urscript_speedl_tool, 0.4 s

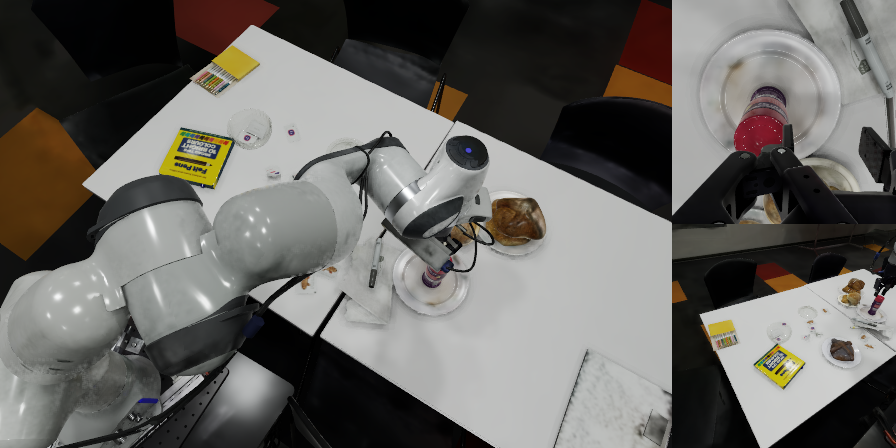R 198 911 415, -2 100 0, -69 -2 72, 52. Camera 1072, 1 89 45, 100 -1 0

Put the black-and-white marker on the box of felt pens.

speedl(in_tool([0.062, 0.140, 0.066, 0.01, -0.01, -0.98]), a=5)
rq_move(139)
